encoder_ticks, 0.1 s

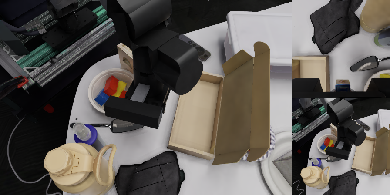R joints -8 119 103 -58 13 56, 437 -63 137, 22 -25 -94, -90 -42 -10, 26. Camera 563 -229 582, -30 34 -89, 75 67 0
1958,3404,3217,1384,2192,2686,26

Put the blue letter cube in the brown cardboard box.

1974,3474,3306,1363,2163,2657,0
